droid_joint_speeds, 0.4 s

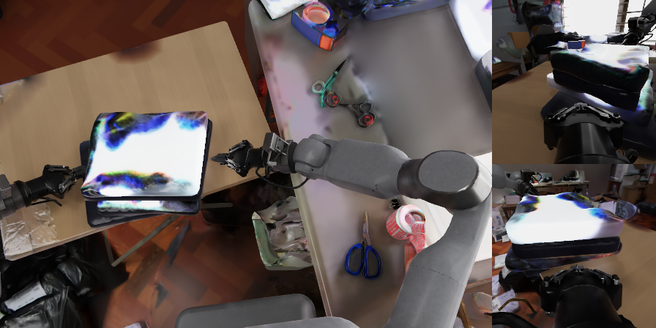R joints -147 -57 76 85 85 14 -18, 553 43 51, 27 82 -51, 95 -31 0, 0. L joints 23 -33 15 -51 -50 -12 72, 569 353 53, 42 -82 -38, -89 -45 0, 0. Camera 114 6 1187, 34 -4 -94, -12 -99 0

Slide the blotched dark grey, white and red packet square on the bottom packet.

[-0.02, -0.01, 0.00, -0.03, 0.00, 0.01, -0.01, 1.00, -0.04, 0.02, 0.13, 0.00, -0.08, -0.04, -0.03, 1.00]
